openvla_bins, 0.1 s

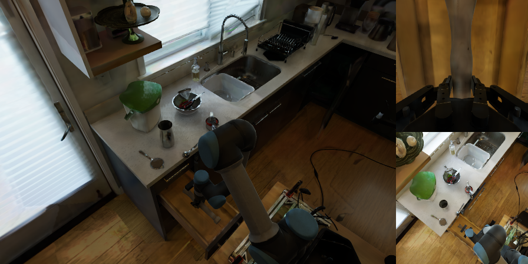R 14 417 1361, -1 68 73, 72 -50 48, 35. Camera 1079, 0 -69 -73

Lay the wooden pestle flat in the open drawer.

128 132 133 128 128 128 0
